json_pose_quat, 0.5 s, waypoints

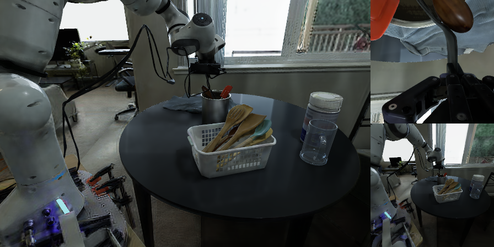R 781 126 238, 54 39 -75, -55 83 4, 4. Camera -1 -569 499, 59 67 -46, 74 -68 -3
{"arm": {"position": [0.781, 0.126, 0.238], "rotation": [0.334, -0.262, 0.897, 0.118], "gripper": 0.004}}

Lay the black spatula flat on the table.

{"arm": {"position": [0.774, 0.160, 0.369], "rotation": [0.289, -0.258, 0.916, 0.100], "gripper": 0.000}}
